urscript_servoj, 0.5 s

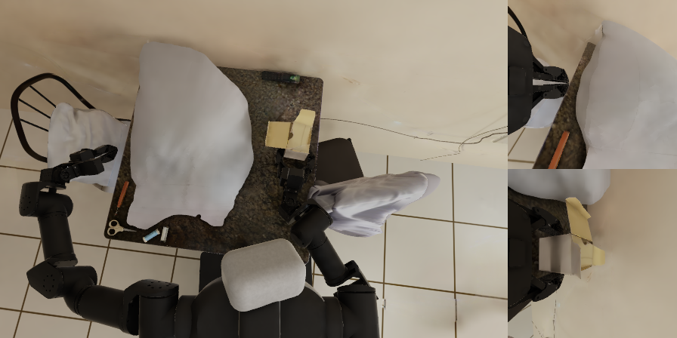R joints -2 -15 28 -123 -28 33 -51, 530 -141 95, 93 -17 -31, -18 -98 0, 78. L joints -18 64 -10 -59 1 -26 -58, 521 527 71, 57 -39 -72, -82 -22 -53, 0. Camera 131 11 1278, 26 0 -97, 1 -100 0
servoj([-0.0283, -0.2656, 0.4904, -2.1393, -0.4810, 0.5762, -0.8870]) # right
rq_move(40) # right
servoj([-0.3169, 1.1203, -0.1659, -1.0306, 0.0173, -0.4569, -1.0060]) # left
rq_move(255) # left

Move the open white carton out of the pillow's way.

servoj([0.2438, -0.6883, 0.3679, -2.4509, -0.6354, 0.4910, -0.5236]) # right
rq_move(45) # right
